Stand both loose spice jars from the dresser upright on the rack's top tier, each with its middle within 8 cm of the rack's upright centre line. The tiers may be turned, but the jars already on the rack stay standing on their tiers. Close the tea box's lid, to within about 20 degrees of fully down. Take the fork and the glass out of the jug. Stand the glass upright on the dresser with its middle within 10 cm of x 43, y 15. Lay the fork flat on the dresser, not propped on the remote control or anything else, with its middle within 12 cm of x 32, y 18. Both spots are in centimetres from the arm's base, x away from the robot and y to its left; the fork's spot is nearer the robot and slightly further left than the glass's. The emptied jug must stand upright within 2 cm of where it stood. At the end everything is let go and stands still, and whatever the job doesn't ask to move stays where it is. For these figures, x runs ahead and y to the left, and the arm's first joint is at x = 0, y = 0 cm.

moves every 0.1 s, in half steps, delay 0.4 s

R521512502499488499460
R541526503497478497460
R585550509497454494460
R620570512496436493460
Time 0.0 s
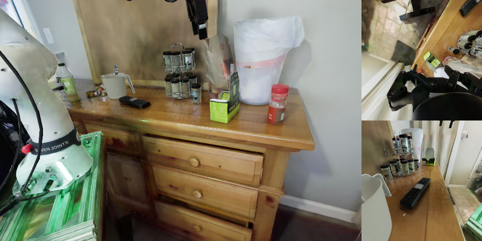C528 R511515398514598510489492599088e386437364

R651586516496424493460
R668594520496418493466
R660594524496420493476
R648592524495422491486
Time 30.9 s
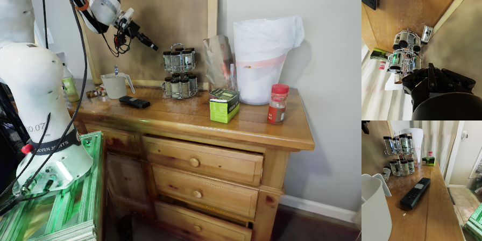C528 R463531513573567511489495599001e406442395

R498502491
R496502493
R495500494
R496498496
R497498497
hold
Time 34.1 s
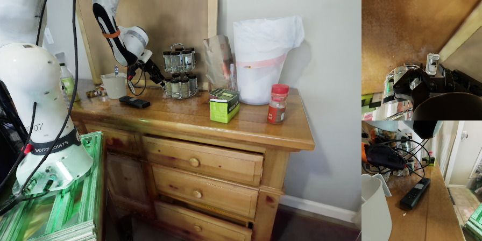C528 R467575509552579532493467594055e420449405

R497506503
hold
hold
hold
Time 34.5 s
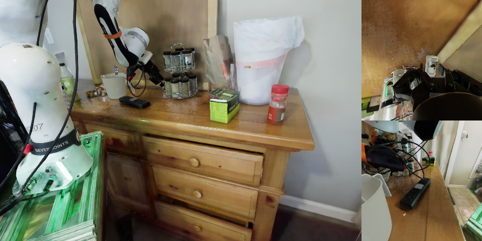C528 R466577510550580534493464593055e421449405

hold
hold
hold
hold
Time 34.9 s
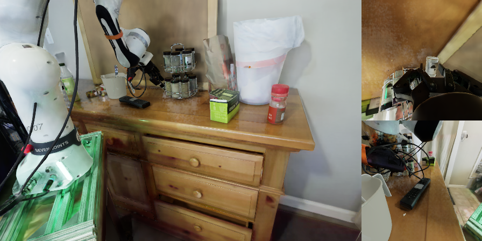C528 R465577511549580535493464593055e422450406

hold
R503498497
R503498497
R504502502
R505506506
R507510510
R507512510
R509516510
R511518512
R512520513
R511516512
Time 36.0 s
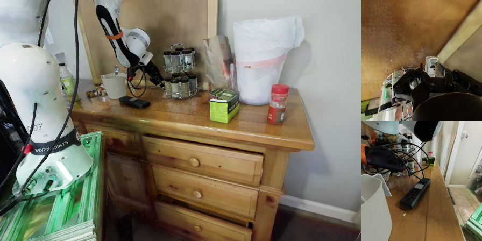C528 R466578511549580535493463593055e422450406

R511518512
R512518510
R514520509
R514518506
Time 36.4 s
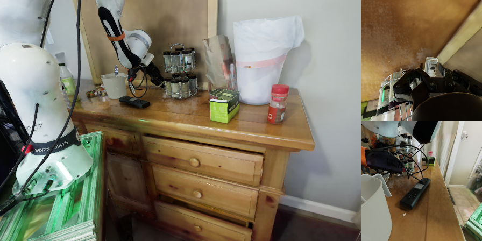C528 R466579513549580535493463593055e423452407

R514518506
R515518508
R515518508
R514516506
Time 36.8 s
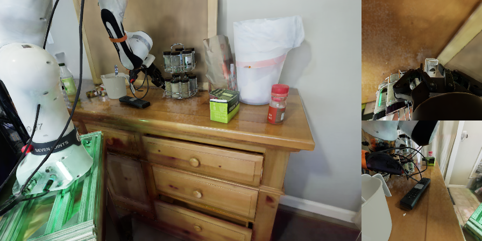C528 R467581514548580535493463593055e425453409

R511512503
R510508502
R507506502
R507504502
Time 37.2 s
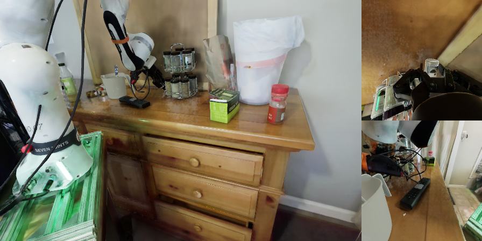C528 R468583514548580535493463593055e426454410

R508506500
R507506502
R504504502
hold
hold
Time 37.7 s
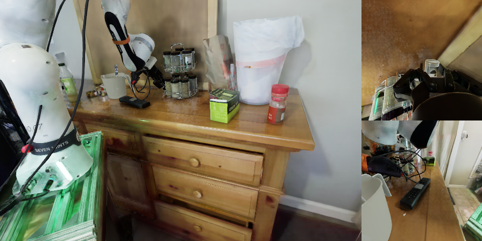C528 R469583515548580535493463593055e426455411

hold
hold
hold
hold
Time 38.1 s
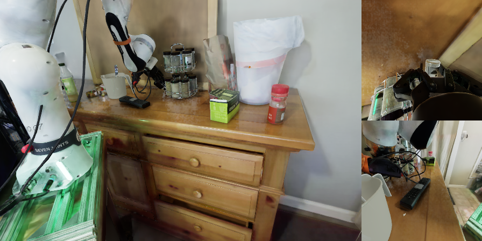C528 R469584515549580535493464593055e426455411

hold
hold
hold
R499498499500500500460
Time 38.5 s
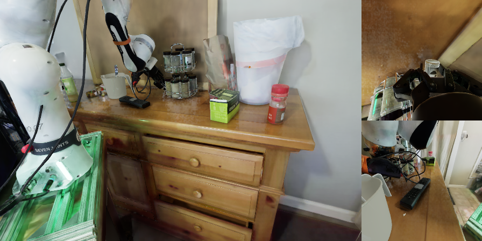C528 R469584515549580535493464593055e426455411

R499498499500500500460
R499498499500500500460
R500500497500500500460
R500500497500500500460
R500500497500500500460
hold
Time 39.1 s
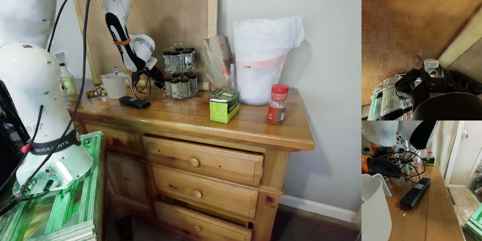C528 R469584515549580535493464593044e426455411

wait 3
R490482498
R480464499
R468446497
R456432494
R437424473488506511490
R423424452476512522490
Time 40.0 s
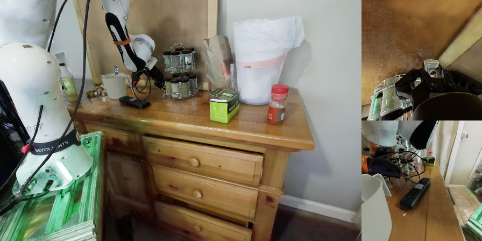C528 R469584515549580535493463593044e425454411

R411422430468516530490
R422436430471512527490
R414434416468514533490
R439456431476510525490
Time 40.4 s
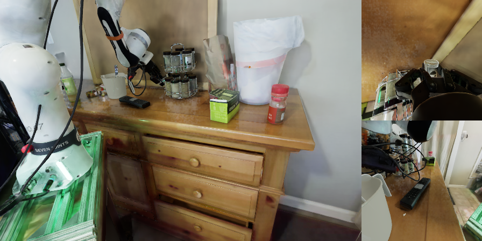C528 R464576515548582533497464593044e422451407

R437454408469516534490
R434452387461522544490
R451456358470518544490
R471460347484512536490
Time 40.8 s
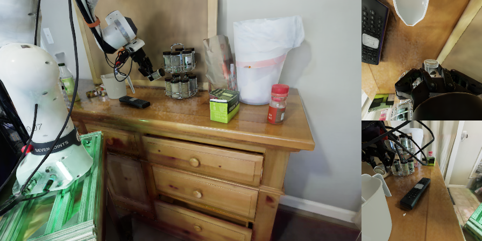C528 R450566506536592514513480597044e413444398

R505480337496508525490
R528496324501506518490
R547514326505506517490
R559524337511508517490
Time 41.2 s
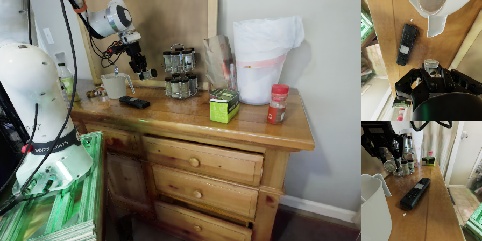C528 R443562491519598496526498597044e407441391

R568544370515508519490
R572560395519510521490
R564566436518510519490
R555568465518508519490
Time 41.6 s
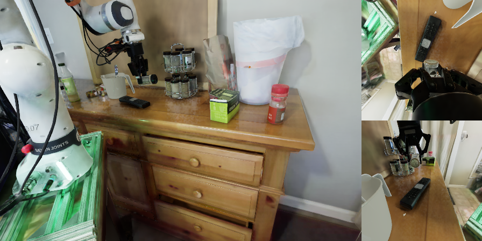C528 R449563462507599492532506594044e398437379

R540560493514504515490
R529554511511502509490
R522550521510500505490
R517544525508498503490
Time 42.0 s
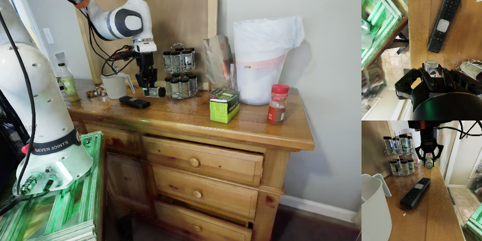C528 R458571447498600496538505592044e398437375

R517540525508498503490
R519538523507498502490
R519524523508498500490
R519514521507498499490
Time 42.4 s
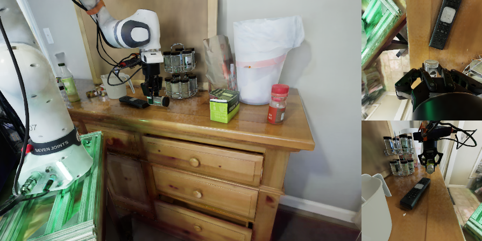C528 R460580445493600498540505592044e405438379

R520504519507498499490
R520500519507498499490
R520500519507498499490
R520500519507498499490
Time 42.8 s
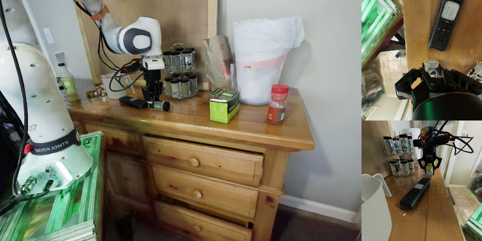C528 R460585446492600498540505592044e409439382

R516500515506498500490
R509502510
R503502506
R498500504
